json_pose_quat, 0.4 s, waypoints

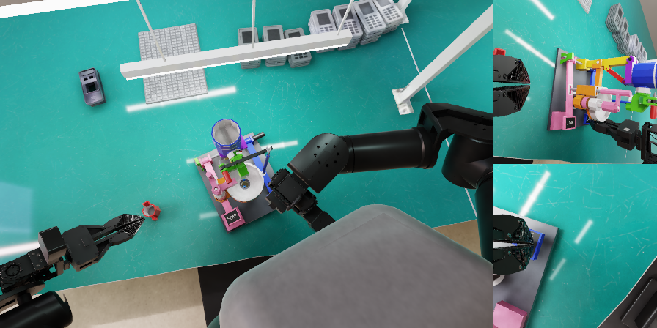R 271 -63 46, 7 1 -100, -56 83 -3, 0. L 275 300 152, 31 -77 -56, -93 -38 0, 0. Camera 168 51 861, 27 -6 -96, -21 -98 0
{"right": {"position": [0.271, -0.063, 0.046], "rotation": [0.035, -0.292, 0.956, -0.007], "gripper": 0.000}, "left": {"position": [0.275, 0.300, 0.152], "rotation": [0.262, 0.733, -0.491, 0.391], "gripper": 0.000}}

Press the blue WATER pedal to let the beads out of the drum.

{"right": {"position": [0.269, -0.063, 0.038], "rotation": [0.033, -0.291, 0.956, -0.007]}, "left": {"position": [0.275, 0.300, 0.151], "rotation": [0.263, 0.733, -0.492, 0.391]}}
